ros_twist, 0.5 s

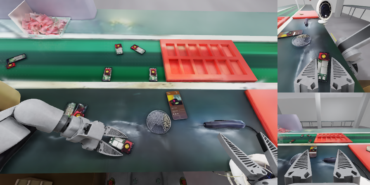R 332 -254 191, 92 2 -38, 1 -100 -1, 119. L 329 139 19, -19 -69 -70, -97 24 2, 60. Camera 273 76 569, 50 -2 -86, -1 -100 2

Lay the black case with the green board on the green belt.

right_twist: {linear: {x: 0.000, y: 0.000, z: 0.000}, angular: {x: 0.00, y: 0.00, z: 0.00}}
right_gripper: {position: 0.119}
left_twist: {linear: {x: 0.004, y: 0.007, z: -0.001}, angular: {x: 0.01, y: -0.01, z: 0.00}}
left_gripper: {position: 0.061}
